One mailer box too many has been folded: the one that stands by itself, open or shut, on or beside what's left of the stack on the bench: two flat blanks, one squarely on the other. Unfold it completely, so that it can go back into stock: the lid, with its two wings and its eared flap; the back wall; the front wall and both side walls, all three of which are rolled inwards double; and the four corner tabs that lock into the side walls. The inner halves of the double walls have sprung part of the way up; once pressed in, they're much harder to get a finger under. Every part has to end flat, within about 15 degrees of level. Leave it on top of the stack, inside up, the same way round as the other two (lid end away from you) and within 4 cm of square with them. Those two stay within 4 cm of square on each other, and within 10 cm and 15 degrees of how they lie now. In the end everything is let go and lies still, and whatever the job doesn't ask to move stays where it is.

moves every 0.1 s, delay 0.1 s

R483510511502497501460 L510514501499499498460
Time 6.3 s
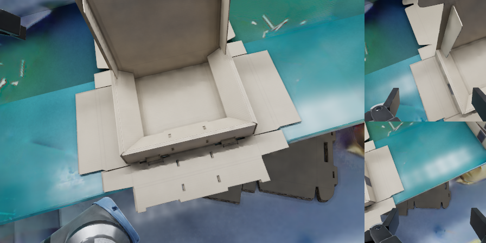C562 R600585312506587548599502483088 L419584340506587549599501487087

R467521521504494502460 L521529502497497495460
R455528529505492502460 L529539503496497494460
R456528529505492502460 L529539503496496494460
R455528530505492502460 L528539503497497494460
R455529529505492503460 L528539503497496494460
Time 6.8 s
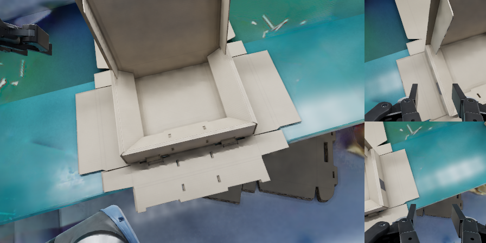C562 R585595322499584554600506493041 L429597341510588546599493491037

R454529529505492502465 L528539503497497494470
R455529529504492502481 L529539503496497494485
R455529529505492502493 L528539502496497493495
R455529529505492503500 L528539503496496493500
R454529528505492503500 L528540503496496494500
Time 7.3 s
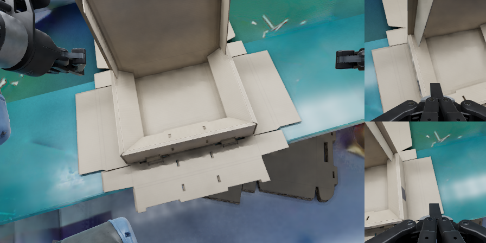C562 R564608335488579560599509507000 L442615342517590541599483497000

R455529529504492502500 L529539503496497494500
R455529529505492502500 L528539502496497494500
R455529529505492502500 L529539503497496493500
R454529528505492502500 L529540503497496494500
R454529528504492502500 L529539503497497494500
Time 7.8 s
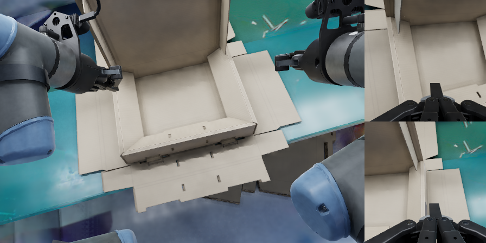C562 R543621349478574564597512520000 L455633343523590537596473504000

R454529528505492502500 L527539503496497494500
R455529529505492502500 L527540504496497493500
R456527531505492502500 L525541505497497494500
R457527533505492503500 L524541506497498494500
R460525536506495502500 L521542507498500495500
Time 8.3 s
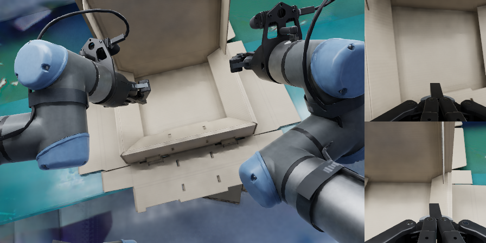C562 R523634363467568566593513533000 L467651345530589534593464510000

R462524539506499500500 L519543509499501495500
R465521543507502498500 L517544510500501495500
R467520546507503498500 L516544511499501495500
R468520547507504499500 L516544510499501495500
R468520548507504499500 L516544511499501495500
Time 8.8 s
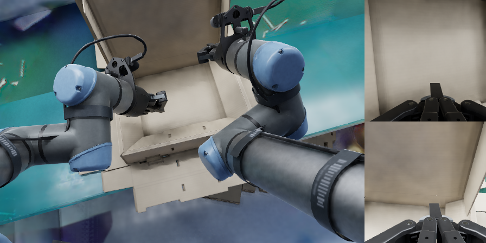C562 R507644382467561572593509535000 L475671350538587532590457510000

R480513530504503499500 L510528506500501497500
R492506513 L504512502
hold
hold
hold
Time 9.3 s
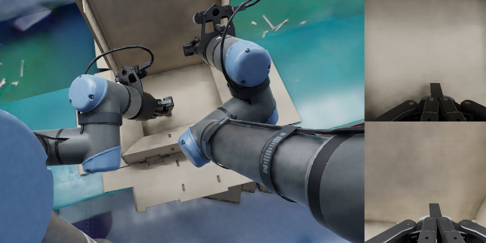C562 R500649392470558576594507532000 L478680352541586532588454509000

L501505500
L501510500
L500511500
L500508500
L500504500
L500502500
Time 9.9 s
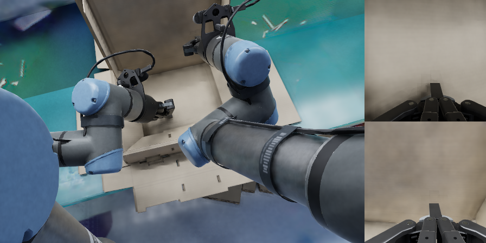C562 R500649392470558576594507532000 L478683352541586532589454509000

hold
hold
L500501500
L500502500
hold
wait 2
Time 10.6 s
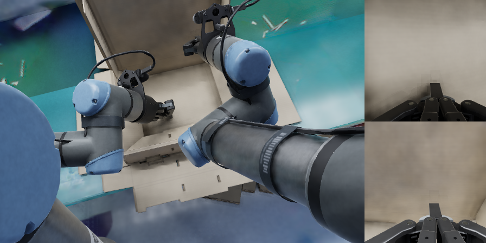C562 R500649392470558576594507532000 L478684352541586532589454509000

hold
hold
L500502500
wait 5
L500502499
hold
hold
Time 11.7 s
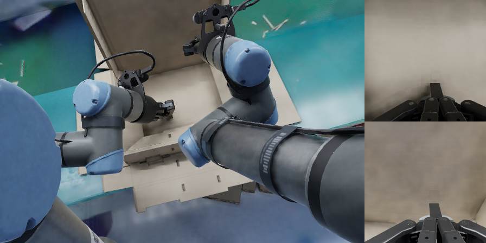C562 R500649392470558576594507532000 L478684352541585532588454509000

hold
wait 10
R495496518
R491492536
R489487548499500500500
R490484546497500499500
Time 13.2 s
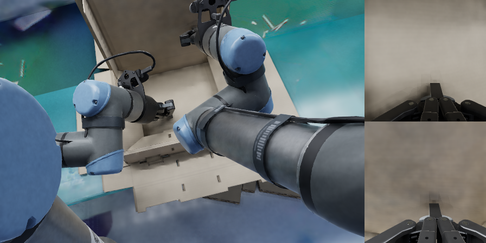C562 R498646400470557576594507532000 L478684352541585532588454508000

R490485547497500499500
R490491549496500499500
R490502550497500499500 L500501499
R489507550497500499500 L500501499
R490514544497500499500 L500501499
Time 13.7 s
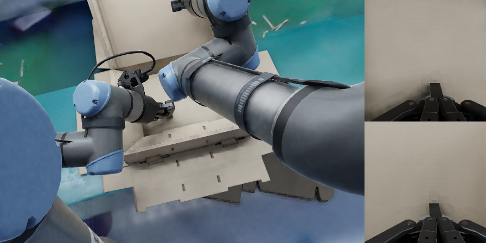C562 R493640422470561574594507532000 L478684352541585532588454509000

R492515540497500499500 L500501499
R494517530 L500501499
R496516524498500499500 L500501499
R503508492494500499500 L500501499
R510500465490500498500 L500501499
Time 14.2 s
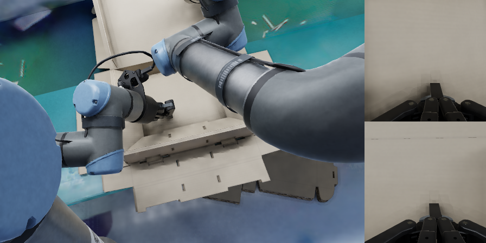C562 R489645436471563572595508532000 L478684352541585532588454509000

R515500443488503494500 L500501499
R514505441487505490500 L500501499
R515514439487507487500 L500501499
R515516439486507487500 L500501499
R515519439487507486500 L500501499
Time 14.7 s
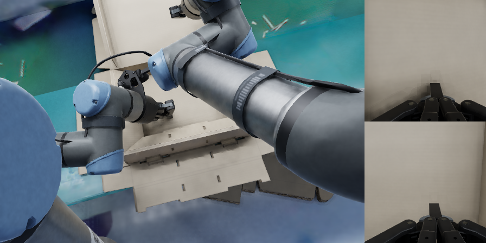C562 R495648412484579559597501524000 L478684352541585532588454509000

R515519440486507486500 L500501499
R514522440487507484500 L499501499
R514523441487507483500 L499501499
R513526442488506481500 L500501499
R513527443488505481500 L500502499
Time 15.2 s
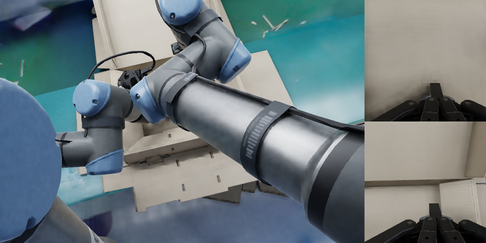C562 R502657385512590541597481515000 L478684352541585532588454509000

R512529442489505480500 L500502499
R512529442489505481500 L500501499
R507518463493504488500 L499501498
R503508485496502495500 L499501498
R501502500 L499502499
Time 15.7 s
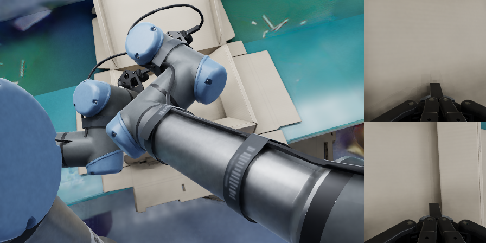C562 R506668362537589525590459513000 L478684352541585532588454509000

R501503500 L500502499
R502503500
R501503500
R501502500
hold
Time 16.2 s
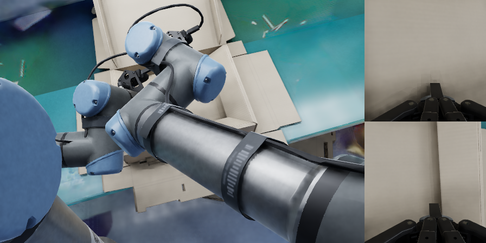C562 R506668362538589525590459513000 L479684352541585532588454509000

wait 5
R505513501501500496500
R509527502502501492500
R512537502503502490500
R511536502503502490500
R512526503502501494500
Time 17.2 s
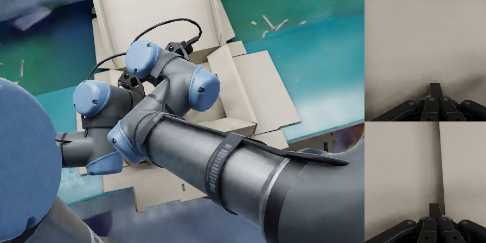C562 R509678363546585526586450511000 L479684352541585532588454509000

R513516503501500497500
R517506504
R521502505
R514487504
R505473502
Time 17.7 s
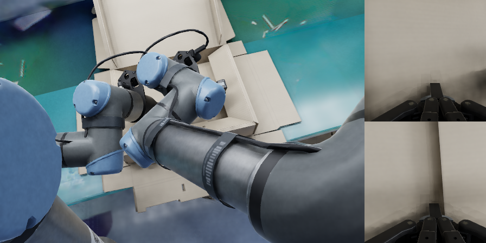C562 R517683364550583526584446510000 L479684352541585532588454509000

R505467502
R511468504
R526478507
R535487509
R541498510500500502500
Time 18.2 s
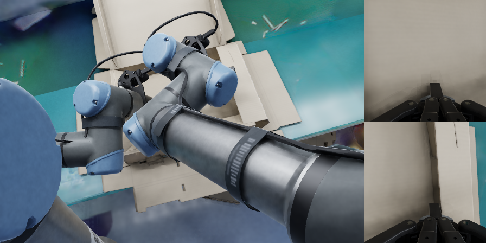C562 R523672366550583526584446510000 L479684352541585532588454508000

R540501510500499503500
R540505510499499505500
R541507510499499505500
R540509510499499506500
R540510510499499506500
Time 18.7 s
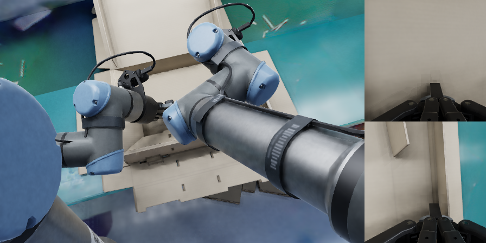C562 R542675370545586526587451512000 L479684352541585532588454508000

R538511510499499506500
R536513509499499506500
R531516507499499507500
R528517506498499507500
R517514504499499504500
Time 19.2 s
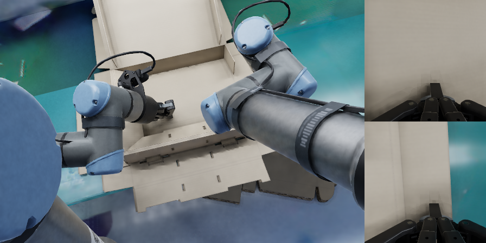C562 R559681374535590525591461514000 L479684352541585532588454508000

R507511502
R500505500
R499502500
hold
hold
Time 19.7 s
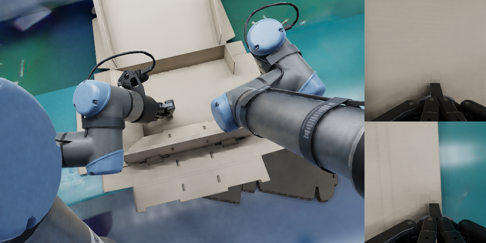C562 R562684375533591524592463515000 L479684352541585532588454508000

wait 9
R481490498495498514500
R463479495489496527500
R447481493488494537500
R444492492490494537500
R441500492491494538500 L497489499495499505500
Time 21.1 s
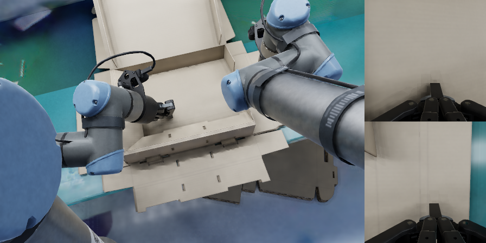C562 R548679373500599514597497522000 L479684352541585532588454508000

R441500492490494538500 L495476499491498510500
R443501492491495537500 L492470501487497517500
R445503492491495535500 L490474502486497520500
R460509494495497522500 L488482501484498526500
R473514495498499509500 L487485500483499529500
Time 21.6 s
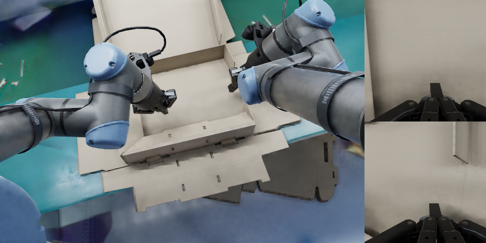C562 R521680369445583499580553527000 L475676352520597517596477518000

R489513497 L487488500483499531500
R495509499 L486488500482499530500
R501505500 L486488500482499530500
R501504500 L485488500482499530500
R501502500 L491493501489499519500
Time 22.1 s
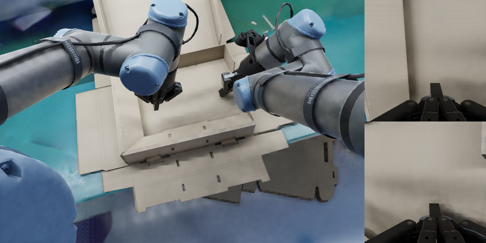C562 R516684368442581498578557526000 L469671351476597491595525519000

R501502500 L496497501496499508500
hold
hold
hold
hold
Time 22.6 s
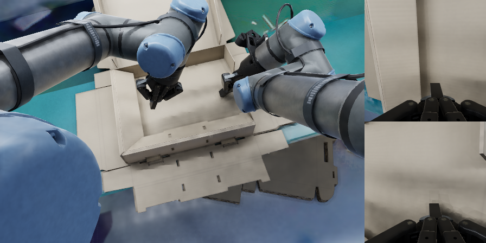C562 R517684368442581498578557526000 L467669351461590482589542517000

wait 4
L495513499499501503500
L489527498498502507500
L485538497497502510500
L485538496497502511500
L485528496498501507500
L485518496499501503500
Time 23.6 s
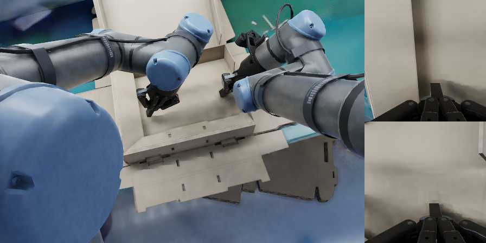C562 R517684368442581498578557526000 L462679351451585481584552514000

L482507495
L479503495
L486488497
L495476499
L496468499
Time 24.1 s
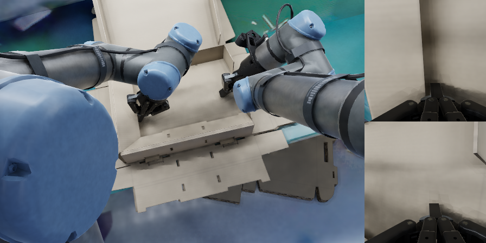C562 R517684368442581498578557526000 L454682349449584481583554513000

L490469498
L476479495
L466488493
L459500490501500498500
L459503491501500497500
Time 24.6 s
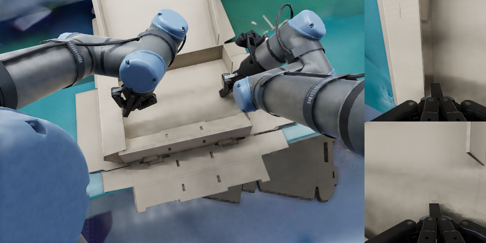C562 R517684368442581498578557526000 L445672347449584481583554513000

L459508490501500496500
L460509491500499496500
L460511490501499495500
L461512491501499494500
L463514491502500493500
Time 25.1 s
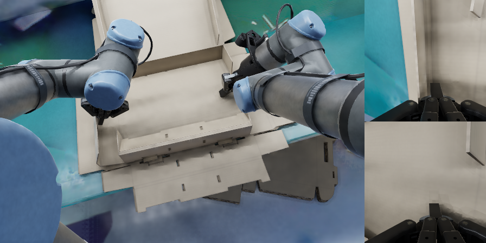C562 R517684368442581498578557526000 L426675343455587482587548515000

L464515492501500493500
L468516492501500493500
L472516493501499493500
L485514496501499496500
L494511499
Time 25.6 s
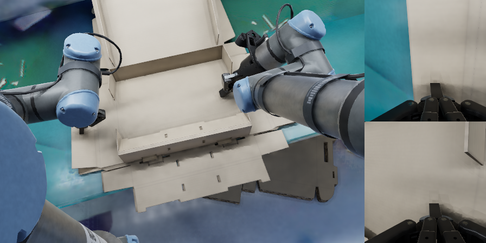C562 R517684368442581498578557526000 L411682340465592484591538517000

L500506500
L500503499
hold
hold
L517488506497500491500
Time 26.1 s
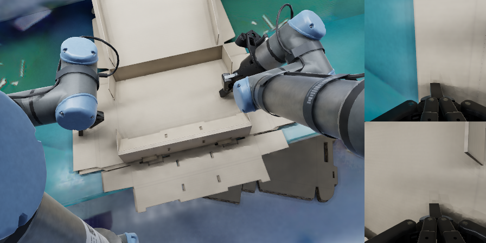C562 R517684368442581498578557526000 L411684340465592484591537517000

L534475513495500483500
R500501500 L549472520493497477500
L553482519491495478500
L556488519490494477500
L557489518490494477500
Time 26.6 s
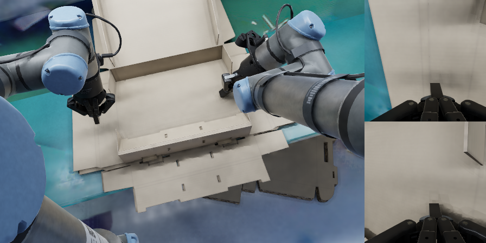C562 R517685368442581498578557526000 L428676346493596473598513518000

L557490514490494478500
L556492510489494479500
L554496494486496484500
L553500480484497488500
L533502481489499495500
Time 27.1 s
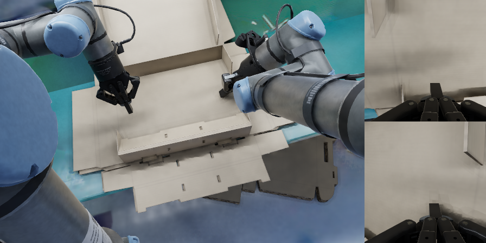C562 R517685368442581498578557526000 L454672348525586456595486527000

L514501493495499498500
hold
hold
hold
hold
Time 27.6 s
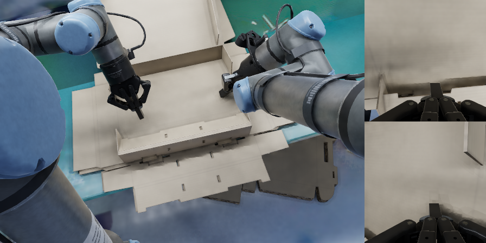C562 R517685368442581498578557526000 L459673345528582451595485529000

L502510493
R500501500 L503520486498500500500
L504526481
L504525482497500499500
L503517485
L503511487
